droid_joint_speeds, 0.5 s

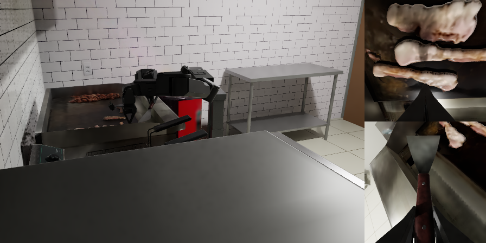R joints -87 6 72 -112 -111 -45 50, 429 176 458, 0 72 -70, 81 -41 -42, 24. L joints 118 -55 -119 97 112 44 -79, 561 347 408, 2 0 -100, 13 -99 0, 0. Torso joints 100. Base. Camera 516 1983 995, -14 -93 -34, -99 14 0

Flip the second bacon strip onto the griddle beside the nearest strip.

[0.02, -0.02, 0.02, 0.02, 0.03, 0.00, -0.03, 1.00, -0.11, 0.02, -0.04, -0.09, 0.04, -0.07, -0.03, 1.00, 0.000, 0.000, 0.000, 0.000]
